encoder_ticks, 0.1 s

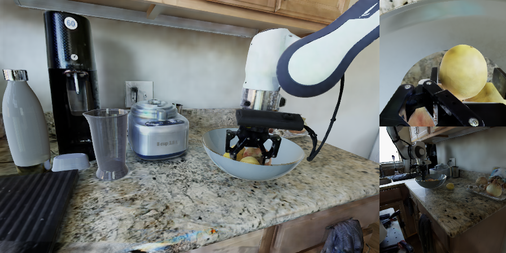R joints 22 10 13 -128 -3 140 67, 444 313 50, 0 0 -100, 50 87 0, 72. Camera 79 658 307, 87 -38 -30, -39 -92 6
2302,2167,2194,587,2008,3638,2812,72

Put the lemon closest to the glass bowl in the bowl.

2300,2132,2196,581,2008,3620,2808,71
